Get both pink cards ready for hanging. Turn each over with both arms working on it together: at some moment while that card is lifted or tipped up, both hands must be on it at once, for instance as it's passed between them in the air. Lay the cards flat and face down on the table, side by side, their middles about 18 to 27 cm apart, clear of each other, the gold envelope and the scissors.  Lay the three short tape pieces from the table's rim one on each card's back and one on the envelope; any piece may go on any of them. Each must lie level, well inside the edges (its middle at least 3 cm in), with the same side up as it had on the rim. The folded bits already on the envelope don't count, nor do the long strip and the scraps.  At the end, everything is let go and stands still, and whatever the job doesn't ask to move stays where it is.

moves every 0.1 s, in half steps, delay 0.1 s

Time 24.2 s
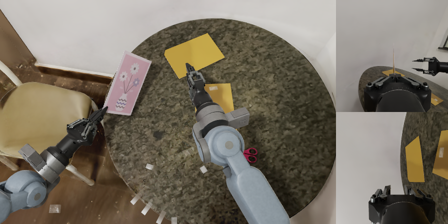C566 R511696369475531592509595470037e576693224 L456698341560504580578476443002e362632236

R477488475505498502500 L537470522545504555498
R477488473505498502500 L535478523545502555498e505522502
R477488473504498500500e510500487 L533480524545502555498e506526500
R477488473504498500505e511498489 L532486522545502555498
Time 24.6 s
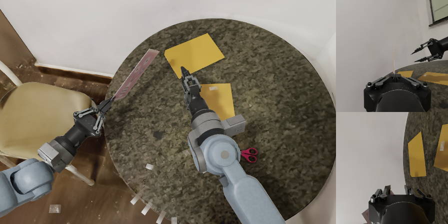C566 R507693364474528592508596473037e576693221 L462692346560502580575531442002e363633238

R478488472505498502505 L530488523543502556498
R478488472505498502500 L533488524543504556498
R478490472504498500500 L534484527546504557498
R478488472504498500500 L543488533542506559498
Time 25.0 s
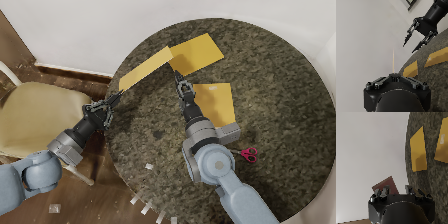C566 R503691359472524593507597477042e577694218 L468690350561502579551576458002e365636241

R478488472505498502500 L549494537537510561498
R482490475 L544494536532510554498e516516524
R485492478503500501500e509498495 L534494532528508545498e514516520
R490496487e509496501 L517500517515502522498
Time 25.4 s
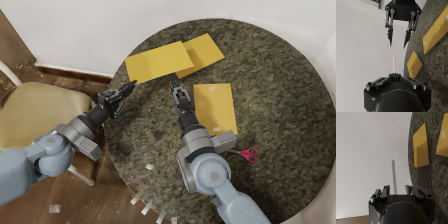C566 R499688354472521594507598480042e577694215 L477688357564508576511597480002e368638247

R494500496 L507500506502500506498
hold
hold
hold
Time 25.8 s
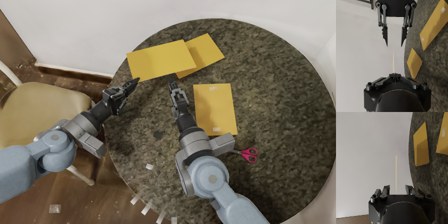C566 R498688353471520594506598481042e578694216 L479689358564510576505598483002e368639248

hold
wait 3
R492506524500500500489
R483512550500500500489
R476514561500500500479
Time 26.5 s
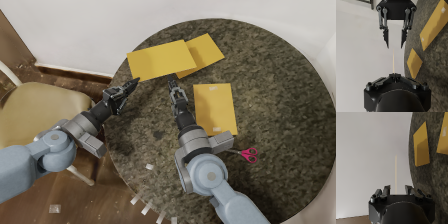C566 R497688356472520594506598481037e577694218 L479688358564510576505598483002e368639248

R478518560500498500485
R487512537499498498472
R499508513499500498479e511490524
R498500501500500500489e513492512
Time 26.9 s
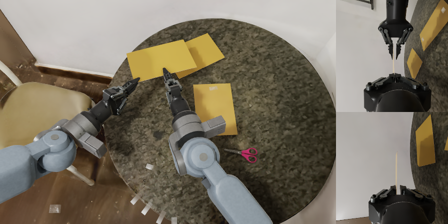C566 R494691365471520594506598481007e572694225 L479689358564510576505598483002e368639248

hold
hold
hold
L500498500502500499522
L498498501502500499522
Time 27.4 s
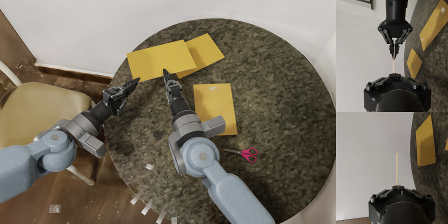C566 R494691365471520594507598481002e574693227 L479689358564510576505598483003e368639247

L472496468500500500530
Re515492511 L448494437500500500517
R482542486495486498499e529490502 L447498435485492499509
R468580472492474495499 L467500448471484496500
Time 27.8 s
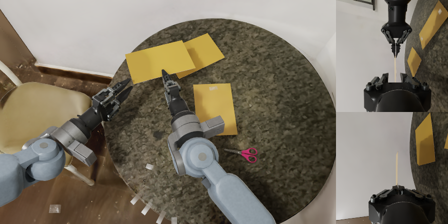C566 R492692364469520593507598481003e575692227 L471688352563511577505598482033e364634241

R467608466487470494498 L481496441463478493500
R468608467488470496498 L483502429456474491500
R486596482494484496498 L499510425451472491500
R497588493 L509512430451470491500
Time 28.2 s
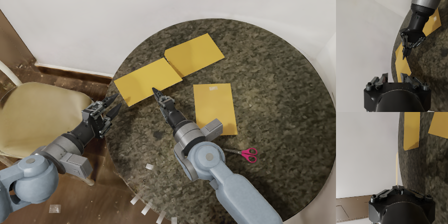C566 R485710358452527583514596477003e580691225 L464691340548533581516588455034e360627233

R499564496 L517516429451470489500
R499540498 L519520426451470491500
R503518501492500497514 L520522426451470491500
R500512500484500493510 L521522427451470491500e529406607
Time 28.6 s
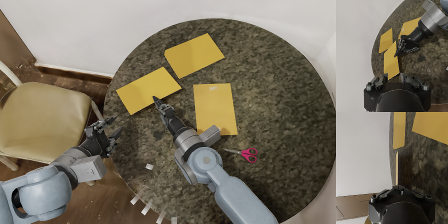C566 R485721357451529582516596475004e579691225 L466697325533559573534565432034e361626236

R498502501482500492518 L504532423444464494500e540380620
R499498503484502491512 L495536414437458497500e542402604
R497498503483502489519 L489536412433456498500e541428583
R496500500481500490513 L495538410432456496500e539450568
